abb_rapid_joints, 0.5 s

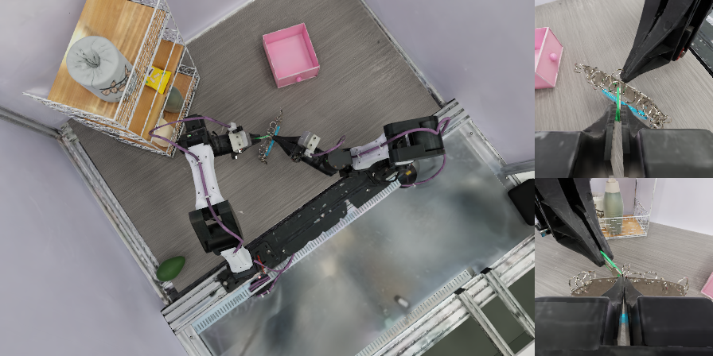R joints 63 96 24 80 38 -6, 270 -7 150, 90 42 10, 42 -91 2, 3. L joints -17 114 88 -70 76 101, 303 44 156, -32 -92 -24, -93 35 -8, 3. Camera 90 154 1181, 9 -6 -99, -58 -81 0
T_ROB_R: MoveAbsJ [63.3,96.4,23.5,80.4,38.1,-5.8], vmax, fine, tool0;
T_ROB_R: g_MoveTo 2.6;
T_ROB_L: MoveAbsJ [-17.4,114.3,88.5,-70.1,76.3,100.9], vmax, fine, tool0;
T_ROB_L: g_MoveTo 3.1;

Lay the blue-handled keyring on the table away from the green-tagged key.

T_ROB_R: MoveAbsJ [63.0,96.2,23.0,82.5,38.3,-6.1], vmax, fine, tool0;
T_ROB_R: g_MoveTo 0.0;
T_ROB_L: MoveAbsJ [-16.7,114.9,90.6,-77.1,76.0,101.2], vmax, fine, tool0;
T_ROB_L: g_MoveTo 0.0;
